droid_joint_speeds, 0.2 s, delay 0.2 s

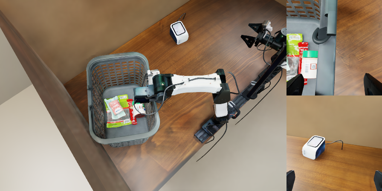R joints 1 0 0 0 -13 -2, 241 -209 202, 97 23 -1, 23 -97 4, 101. L joints 54 109 113 -93 33 83, 278 484 259, 47 -29 -83, -50 -87 2, 70. Camera -71 844 1190, 35 -30 -89, -65 -76 0

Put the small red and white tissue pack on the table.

[0.00, 0.00, 0.00, 0.00, 0.00, 0.00, 0.00, 0.00, -0.02, -0.04, 0.01, 0.00, 0.00, 0.31]
